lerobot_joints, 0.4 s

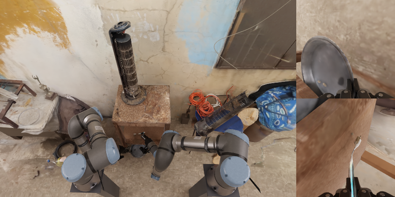R joints -20 -220 -45 56 56 -100, 473 108 -407, 77 49 -40, 6 57 82, 8. L joints -58 -209 -92 16 53 205, 335 221 -495, 14 -62 -77, -15 75 -64, 7. Camera -184 -5 1149, 56 4 -83, 3 -100 -3
{"right_j1.pos": -20.2, "right_j2.pos": -219.6, "right_j3.pos": -45.3, "right_j4.pos": 56.2, "right_j5.pos": 55.9, "right_j6.pos": -100.1, "right_grip.pos": 10, "left_j1.pos": -57.9, "left_j2.pos": -208.6, "left_j3.pos": -92.3, "left_j4.pos": 15.8, "left_j5.pos": 52.8, "left_j6.pos": 205.2, "left_grip.pos": 8}

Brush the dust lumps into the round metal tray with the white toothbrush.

{"right_j1.pos": -20.9, "right_j2.pos": -220.0, "right_j3.pos": -42.7, "right_j4.pos": 53.5, "right_j5.pos": 55.3, "right_j6.pos": -99.7, "right_grip.pos": 0, "left_j1.pos": -57.9, "left_j2.pos": -208.6, "left_j3.pos": -92.3, "left_j4.pos": 15.8, "left_j5.pos": 52.8, "left_j6.pos": 205.2, "left_grip.pos": 0}
